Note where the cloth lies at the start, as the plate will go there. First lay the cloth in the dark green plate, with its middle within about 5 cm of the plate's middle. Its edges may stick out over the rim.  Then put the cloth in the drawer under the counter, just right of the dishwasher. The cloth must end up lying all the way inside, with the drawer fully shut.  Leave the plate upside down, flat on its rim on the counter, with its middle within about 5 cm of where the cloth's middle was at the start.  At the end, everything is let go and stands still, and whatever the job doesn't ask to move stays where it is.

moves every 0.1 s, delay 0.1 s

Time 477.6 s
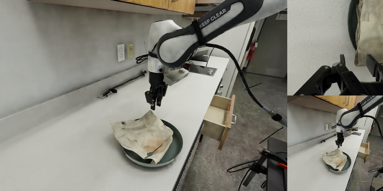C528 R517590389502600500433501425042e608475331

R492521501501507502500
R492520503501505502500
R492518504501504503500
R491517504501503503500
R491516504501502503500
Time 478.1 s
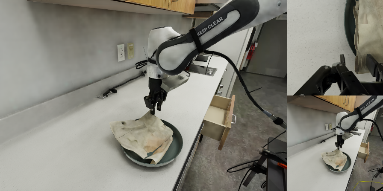C528 R518595388503600500430502429042e607477331

R491516504501502503500
R491515503501502503500
R491513503501502502500
R492511503
R492510504
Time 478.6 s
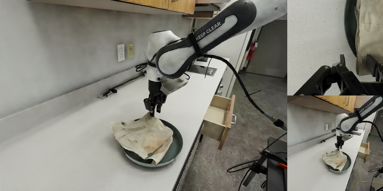C528 R517597388503600500430502429042e606478331

R492509504
R492509505
R492509505
R493508504
R494507504
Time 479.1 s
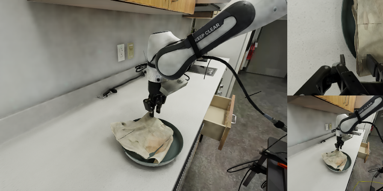C528 R517598388501600500428501430042e605478330

R495504503
R497502503
R497501502
R498500501
hold
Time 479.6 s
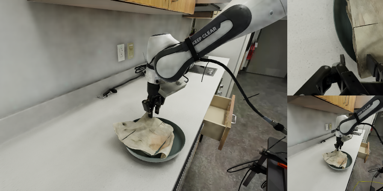C528 R515599389501600501428501431042e604479330

hold
hold
hold
hold
hold
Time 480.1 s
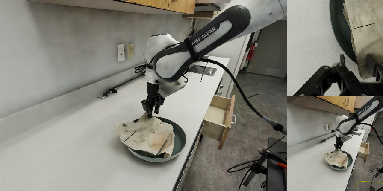C528 R515600389501600501428501430042e604480330

hold
hold
hold
hold
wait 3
R501499499499500500460
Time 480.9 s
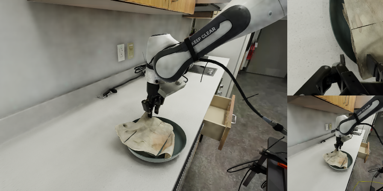C528 R515600389501600501428501430042e604480330

R501499499499500500460
R501499499499500500461
R502499500500500500470
R502499500500500500480
R502499500500500500489
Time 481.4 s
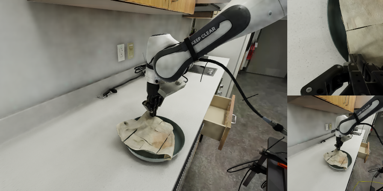C528 R515600389500600501428501430002e604480331

hold
hold
R501499498
R501499498
R501499498
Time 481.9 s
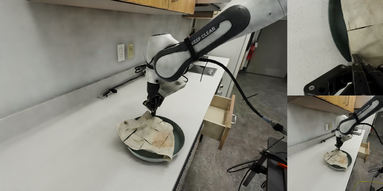C528 R515600389500600501428501430000e604480331

R501499498
hold
hold
hold
hold
hold
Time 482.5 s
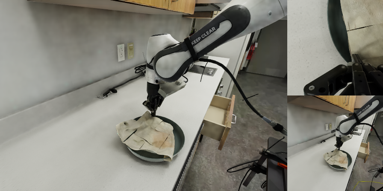C528 R515600389500600500428501430000e604480331

hold
hold
hold
hold
hold
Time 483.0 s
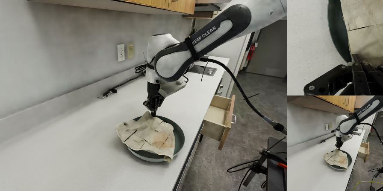C528 R516599389500600500428500430000e604479331

hold
hold
hold
hold
R502487499499498501518
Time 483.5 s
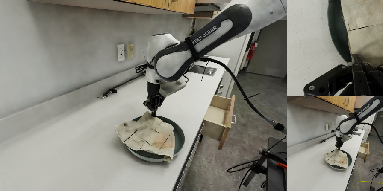C528 R516599389500600500428500430000e605478330

R504473496498497501518
R510474490496492503532
R514480485493490505523
R516490482492490505514
R516498483492491505523
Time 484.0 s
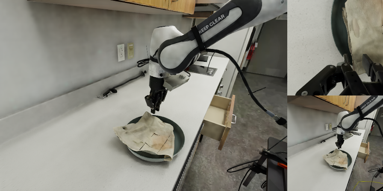C528 R519592386497600495436495423036e610474330

R512501485493492505517
R508502487494493505514
R505501489495495506505
R503501491496495506500
R503501492496496506500
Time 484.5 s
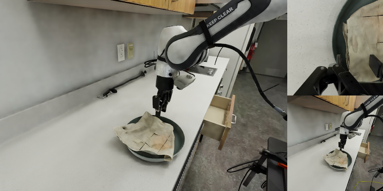C528 R524593382495599488444487418052e614471331

R501501494497497505500
R499500496498498505500
R497500498499500504500
R495499499499501504500
R495499500499501503500
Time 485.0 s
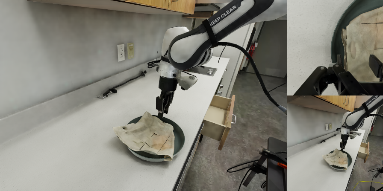C528 R525593381494599486447485416052e615470331

R494500501499501503500
R495500501499501503500
R495500501500501503500
R497501501
hold
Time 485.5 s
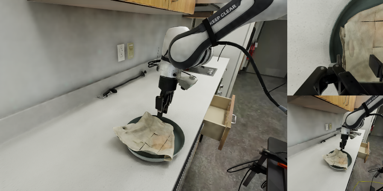C528 R524593381491599486447483417052e615470331

hold
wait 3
R499503500
R499506500
R499507500
R498509500
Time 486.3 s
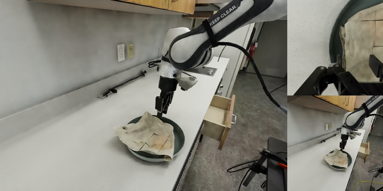C528 R524594381491599486447483417052e615470331

R497511500
R496512500
R495514500
R495515500
R495514500
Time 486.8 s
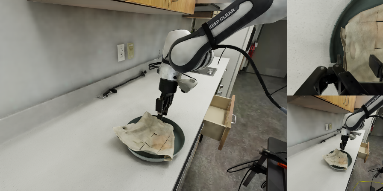C528 R524596380491599486447483417052e614471331

R495514500
R495514500
R495513500
R495513499
R495514499
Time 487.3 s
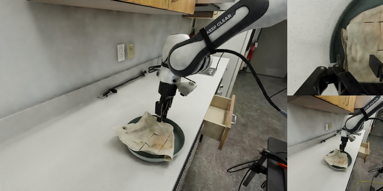C528 R524599380491599486447483417052e613472332

R495513499
R495514499
R495514499
R495514500
R495514499
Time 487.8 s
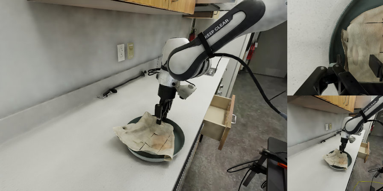C528 R524602380491599486447483417052e612473333

R494515499
R494514499
R494514499
R494514500
R495514500
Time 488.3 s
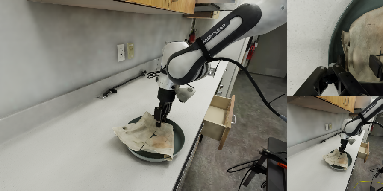C528 R523605379491599486447483417052e611474333

R495515500
R494516500
R495517499
R495519498
R495521498
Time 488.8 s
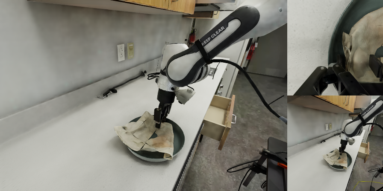C528 R523606379490599486447483417052e611475333

R500500500
R500500500500500500500
hold
hold
R501502500500500500460
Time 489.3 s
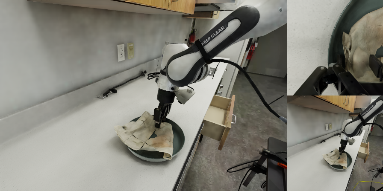C528 R523606379490599486447483417050e611475333

R501502500500500500460
R501502500500500499460
R502504500500500499460
R503506499500500499469
R503507499500500499471
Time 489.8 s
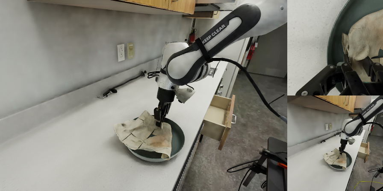C528 R522605379489598486447483417028e611474333

R503506499500500499472
R502506500500500499472
R502505500
R501505500
R501505500
R501505500
R501505500
R501505500
R501505500
R501505500
R501505500
R501505500
R501505500
R501505500
R501496499
R501487499
R500479498
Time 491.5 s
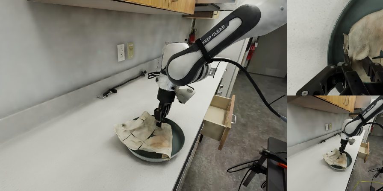C528 R523605379489598486447483417028e611474333

R500470497
R500471497
R501475498
R502482498
R503487499
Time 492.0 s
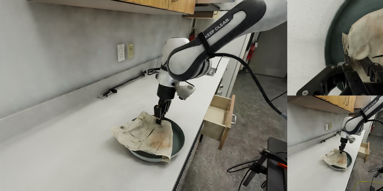C528 R522601379488598486448482417026e613472332

R503489499
R502489500
R501491500
R501495500
hold
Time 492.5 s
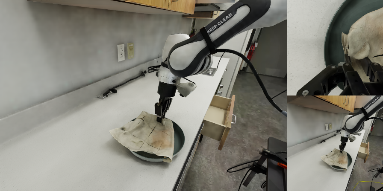C528 R522598378489598486447482417025e613471331

R501502501
R501503501
R500502501
R499502501
hold
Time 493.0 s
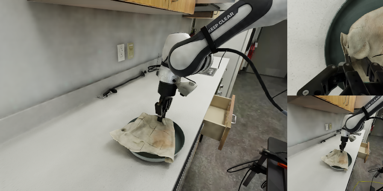C528 R523598378490599486447483417024e614471331

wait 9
R498500501
R498500501
R498500501
R496489499
R495478496
R494468493
R496460489
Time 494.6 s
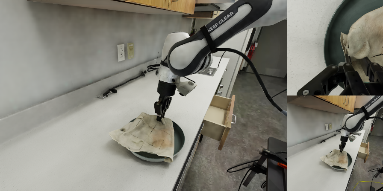C528 R521594378489599487447483417024e615470329

R498456487
R500455486
R501456487
R501457487
R503469490
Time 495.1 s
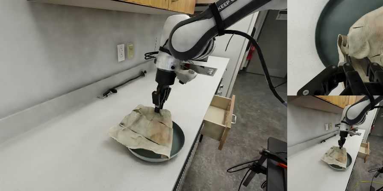C528 R518580375488599487447483417024e618466326

R505480492
R506490495
R506495496
R506496496
R506496496
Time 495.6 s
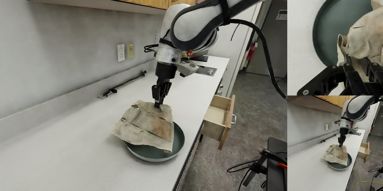C528 R518577374489599487447483417023e620465325

R505496497
R504496498
R502496499
R501498499
hold
